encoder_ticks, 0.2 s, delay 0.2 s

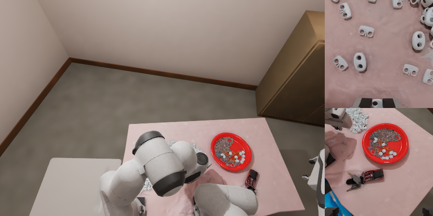R joints -7 -44 -62 -133 -20 102 -56, 113 -625 370, 21 24 -95, 74 -67 0, 78. L joints -67 25 1 -146 -6 171 -49, 187 -167 30, -1 -1 -100, 56 -83 0, 10. Camera -107 20 1199, 57 1 -82, -1 -100 -2
1966,1545,1343,531,1815,3205,1407,78,1288,2332,2061,387,1980,3998,1491,10

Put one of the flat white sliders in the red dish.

1966,1545,1343,531,1815,3205,1407,78,1275,2381,2090,636,2002,3792,1477,7
